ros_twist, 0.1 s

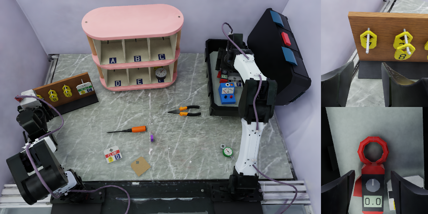R 570 -334 84, 61 -12 -78, -19 -98 0, 53. L 324 487 130, 90 39 -20, 40 -92 0, 41. Camera -185 13 961, 52 -3 -85, -2 -100 2

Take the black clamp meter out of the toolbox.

right_twist: {linear: {x: -0.001, y: -0.006, z: -0.002}, angular: {x: 0.00, y: 0.00, z: 0.00}}
right_gripper: {position: 0.054}
left_twist: {linear: {x: 0.000, y: 0.000, z: 0.000}, angular: {x: 0.00, y: 0.00, z: 0.00}}
left_gripper: {position: 0.042}
